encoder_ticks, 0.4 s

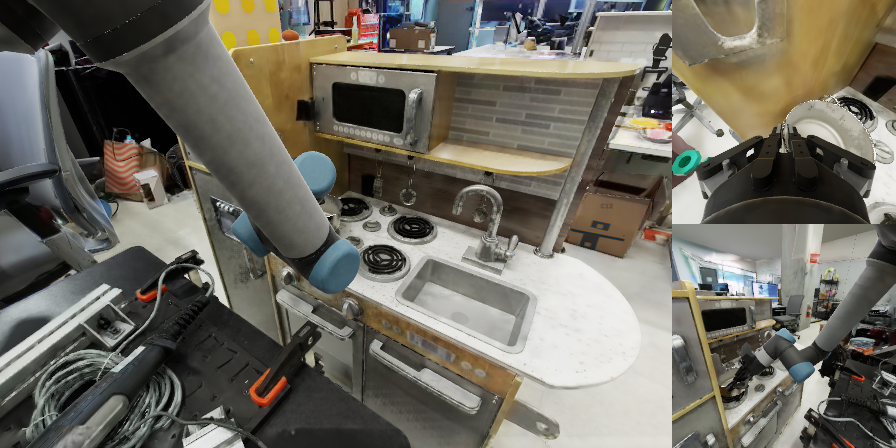R joints -188 -32 97 -179 -46 -57, 725 205 171, 39 65 -65, 86 -51 0, 9. Camera 260 -327 581, 64 54 -55, 63 -77 -3
-94,1680,3156,12,1528,1396,9

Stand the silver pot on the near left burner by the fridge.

-93,1708,3146,-6,1528,1396,0
